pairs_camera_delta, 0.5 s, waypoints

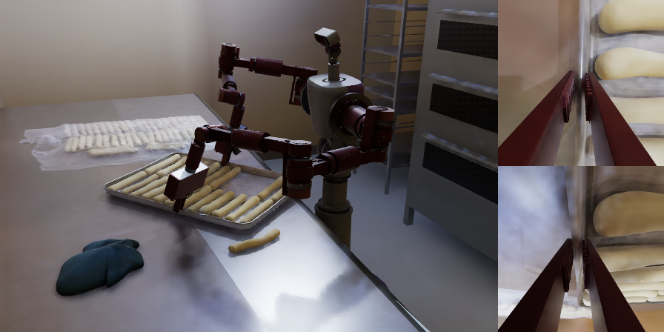R -103 -16 2183, -24 85 47, -51 30 -81, 9. L -244 144 1764, -32 82 47, 52 -26 81, 10. Base. Camera 777, 0 -94 -34

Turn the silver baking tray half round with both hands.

R: position x=-157 y=-1 z=+3 rotation rx=-0.4 ry=-31.7 rz=-11.4 grip=-9 | L: position x=+115 y=-1 z=-1 rotation rx=-0.4 ry=-31.6 rz=-11.4 grip=-10 | base forward=+0 left=+0 turn_left=+0.0
